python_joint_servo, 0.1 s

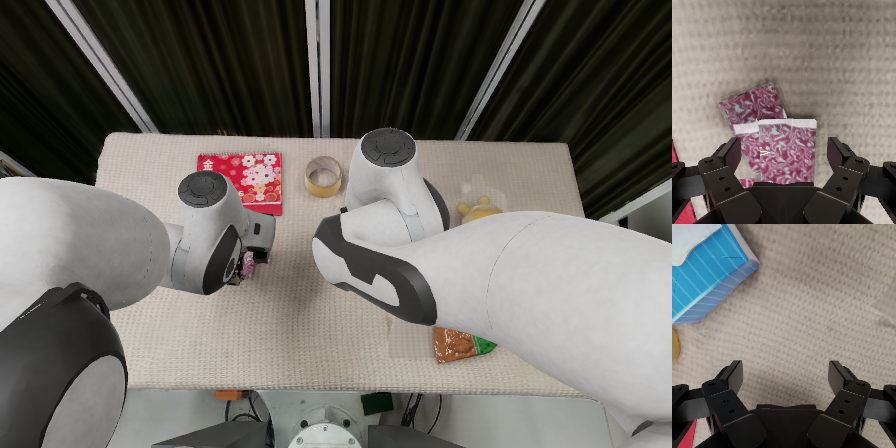R joints 11 7 10 -139 -2 146 49, 456 -68 129, 0 0 -100, -94 -34 0, 76. L joints -5 16 -3 -148 2 164 38, 435 184 34, 0 0 -100, -100 5 0, 76. Camera 168 10 878, 39 -3 -92, 3 -100 5
right.servo_j([0.197, 0.123, 0.178, -2.425, -0.039, 2.545, 0.849])
right.gripper.move(0.076)
left.servo_j([-0.087, 0.276, -0.047, -2.582, 0.039, 2.859, 0.661])
left.gripper.move(0.076)

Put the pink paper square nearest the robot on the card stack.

left.servo_j([-0.088, 0.297, -0.045, -2.575, 0.040, 2.871, 0.660])
